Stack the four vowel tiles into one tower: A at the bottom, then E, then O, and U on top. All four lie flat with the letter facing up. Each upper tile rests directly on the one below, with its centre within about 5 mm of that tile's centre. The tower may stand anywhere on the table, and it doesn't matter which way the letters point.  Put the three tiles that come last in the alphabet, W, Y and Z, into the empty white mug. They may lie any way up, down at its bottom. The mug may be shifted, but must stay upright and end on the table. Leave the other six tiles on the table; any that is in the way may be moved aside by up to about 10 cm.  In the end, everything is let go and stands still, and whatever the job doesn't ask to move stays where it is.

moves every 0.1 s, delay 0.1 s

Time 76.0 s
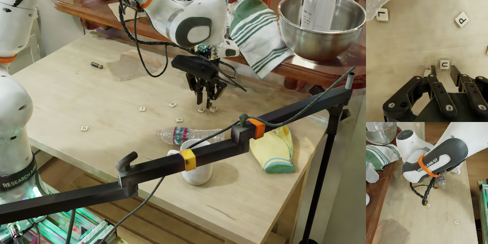C537 R515698535498600498420500560033e435565482

R489498496503497498500
R492495496503497498500
R493494497503498498500
R494494497503498498500
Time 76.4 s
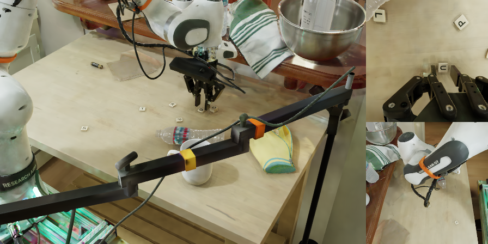C537 R513699535498600498419500559033e434564482

R494494497503498498500
R493495496
R493497496
R495499497
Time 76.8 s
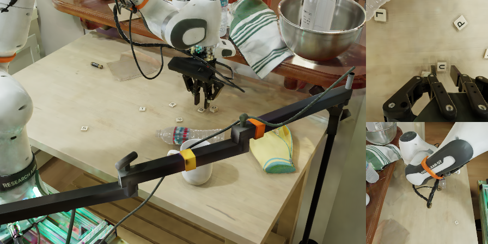C537 R512697535500600500418500558033e433563481

R498501498
R501502499
R502502501
R502502502
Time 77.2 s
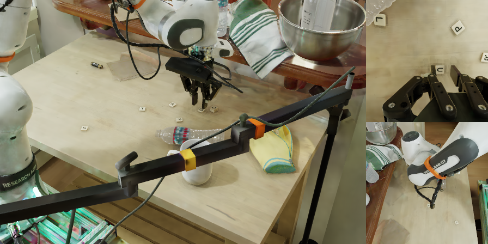C537 R511697534500600501418500557033e432562480

R502502502
R502502502
R502502502
R502502502
R502502502
R502502502
R502502502
R502502502
R502502502
R502501502
R502501502
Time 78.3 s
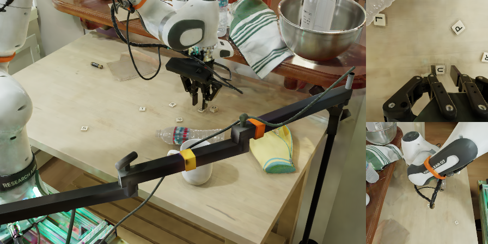C537 R511697534500600501418499558033e433562480

R501500501
hold
hold
hold
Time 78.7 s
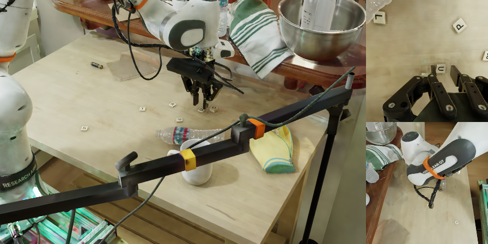C537 R512698535500600501418499558033e433562480

hold
R499502499
R499505500
R499506500
R499508500
R500509500
R501510501
R501511501
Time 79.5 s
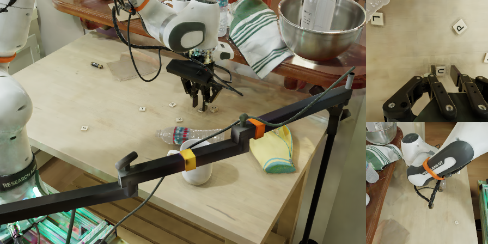C537 R511700534499600500418499558033e434563481

R501508501
R502505501
R502502501
R502501501
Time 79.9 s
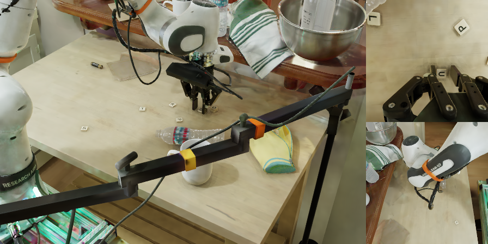C537 R511702534499600500418499558033e434564482

hold
hold
hold
hold
hold
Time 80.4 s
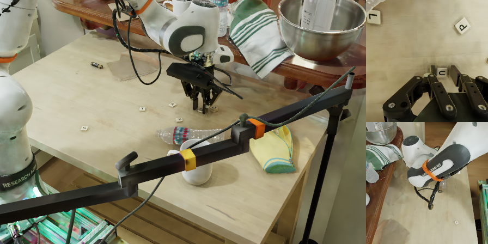C537 R512702534500600501418499558033e435564482

hold
hold
hold
R499499500500500500467
R499499500499500500467
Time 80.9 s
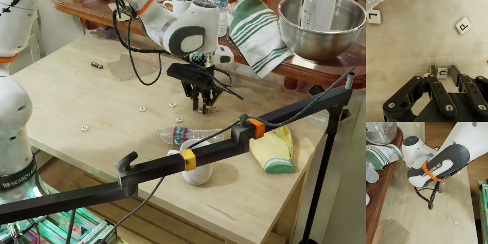C537 R512702534500600501418499558031e435564482

R499499500499500500470
R500499500499500500480
R500499500499500500483
R500499500499500500483
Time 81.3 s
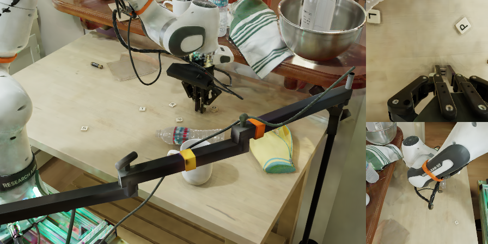C537 R512702535500600501418499557017e435564482

R500499499499500500483
R500500499
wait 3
R500493499
R500486499
R505472500500504500490
R509458500500509500490
R514461499500509500490
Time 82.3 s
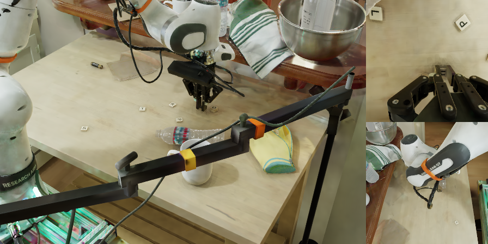C537 R513699536500600501419500558017e434564481

R516469498499508500490
R516481498499506500490
R514491498499505500490
R512496498499505501490
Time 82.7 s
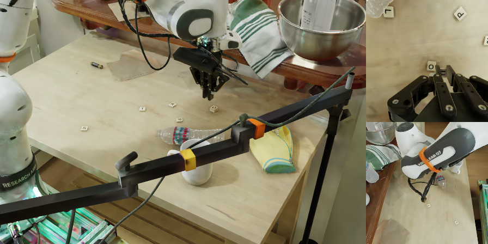C537 R518690536501600501423500564017e433562480

R511499499499504501490
R512500499499504501490
R512500499500504501490
R513500499500504501490
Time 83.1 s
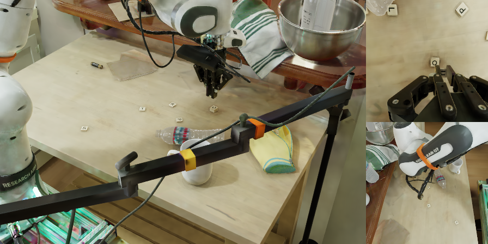C537 R521689537501600501425500566017e434563480

R510500499500503501490
R507501499
R504501499
R502501499
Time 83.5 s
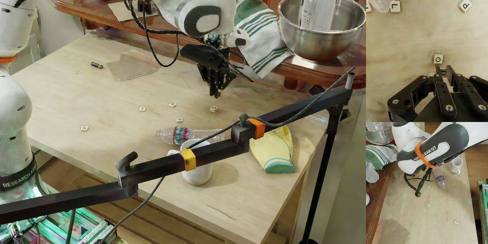C537 R523689537501600500425500567017e435564481

R501501498
R501501498
R501501498
hold
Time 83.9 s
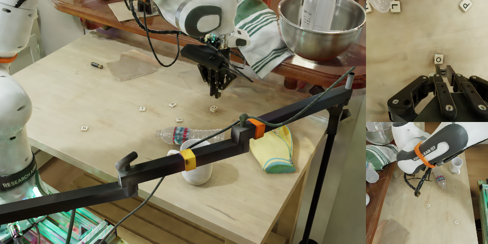C537 R523689536500600500426500567017e436565481

hold
hold
hold
hold
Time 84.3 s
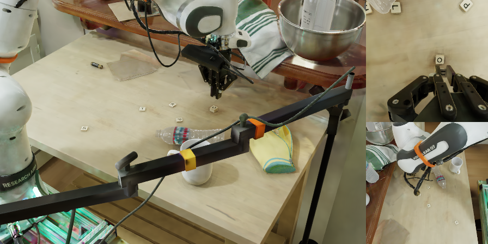C537 R524690536500600500427500568017e436565481

R498506498
R496511496
R495515495
R495516494
R495515494
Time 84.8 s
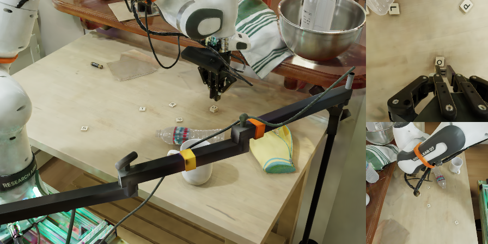C537 R523692536499600500427499568017e437565482

R496513495
R497509496501499497490
R498508497502499497490
R498508498502499497490
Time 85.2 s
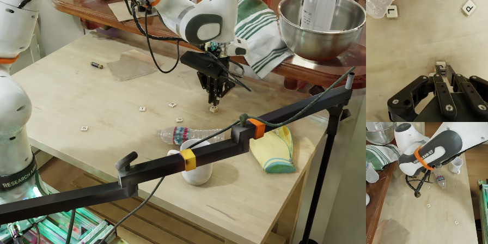C537 R522695535498600499427499569017e437567482

R498510498502499498490
R498508499
R498506499
R499504499502499498490
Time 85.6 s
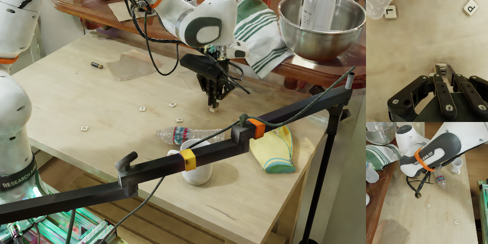C537 R522697534498600499427499569017e438567483

R499502500502498497490
R499502500502498497490
R499502499502498497490
R497501499
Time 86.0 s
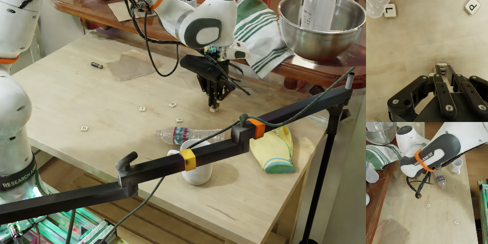C537 R522698534499600499427499569017e438567483

R497500499
R497498500
R497497500
R497497499
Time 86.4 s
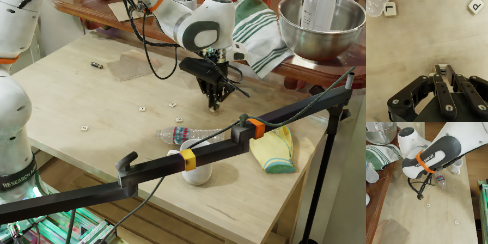C537 R522699534501600501426500568017e438567483

R498497499
R499497499
R500497499
hold
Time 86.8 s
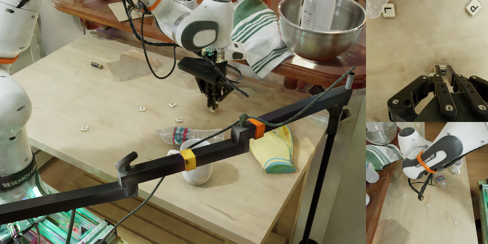C537 R521698534501600501426500568017e437566482

hold
hold
hold
hold
R500501500499500501516
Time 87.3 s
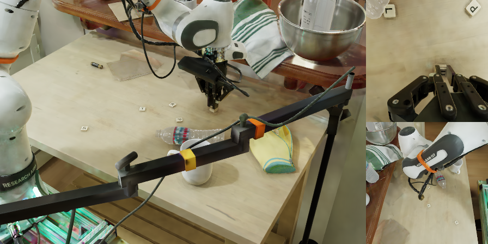C537 R521698534501600501426500568017e437566482

R501501500499500501516
R501501500499500501516
R501501500499500501508
hold
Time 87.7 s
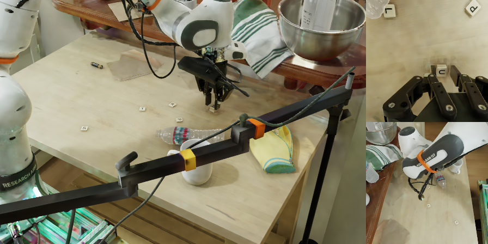C537 R521698534501600501426500568033e437566482

hold
hold
R502500501
R503500501
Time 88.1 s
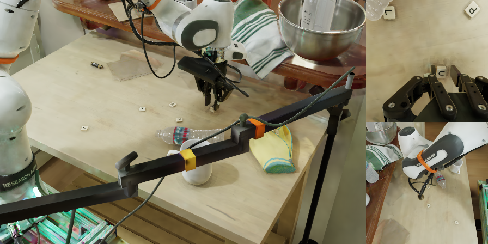C537 R521698534500600501426499568033e437566482

R503501501
R502502501
R502495501
R501489501
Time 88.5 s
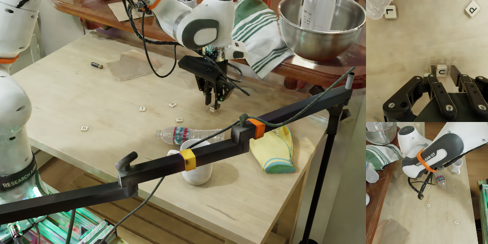C537 R521697534500600500426500568033e437566482

R501472501500500499511
R500457500500501499511
R498442498500501500508
R496432497
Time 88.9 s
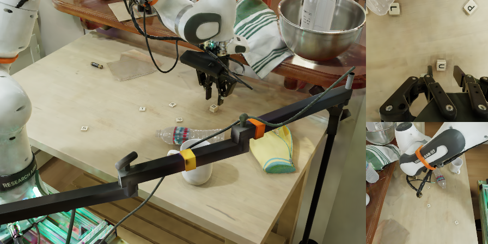C537 R523692535500600500425500567044e436565481

R495447496
R495466495
R494486495
R495498495
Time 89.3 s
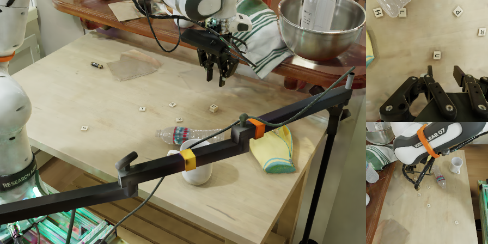C537 R523677535500600501425499566044e432560477

R495502495
R496502496
R497500498
R498498500
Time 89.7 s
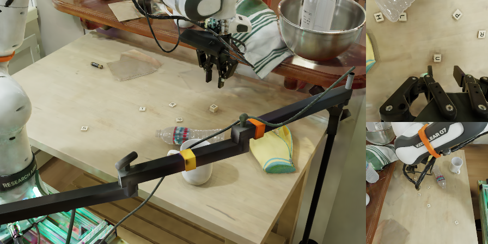C537 R522677534499600500426499568044e432560477

R499496502
R500496502
R501498502
hold
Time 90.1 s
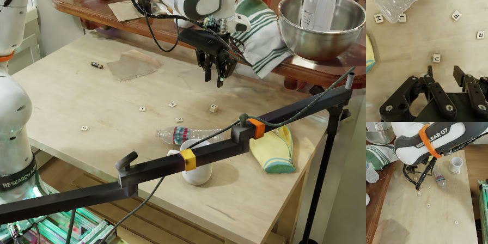C537 R521677534499600500426500568044e431559476

R501501500
R501502500
hold
hold
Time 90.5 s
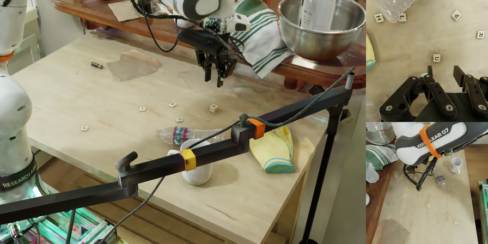C537 R521676534500600500427500568044e430559476

hold
hold
hold
hold
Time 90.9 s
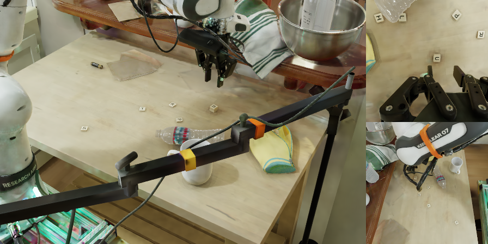C537 R521677534500600500427500568044e430559476

hold
hold
hold
hold
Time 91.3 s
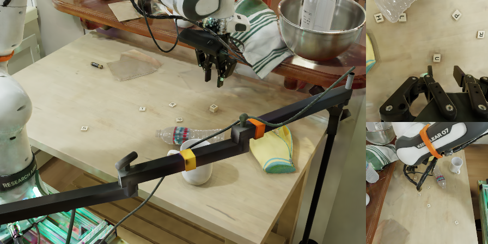C537 R521677534500600500427500568044e430559476

hold
hold
hold
hold
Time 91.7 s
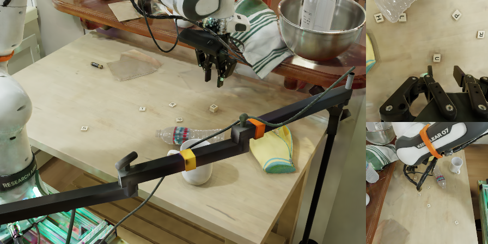C537 R521677534500600500427500568044e430559476

done
